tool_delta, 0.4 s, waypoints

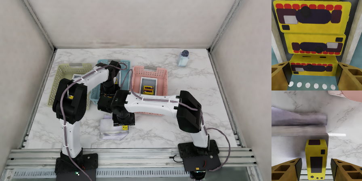R -45 774 263, 2 100 -1, 100 -2 5, 45. L -135 827 447, -2 100 -1, 100 2 2, 60. Camera 856, 1 86 51, 100 -1 0

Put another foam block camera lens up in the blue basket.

R501500501500500500472 L499499500500499500513
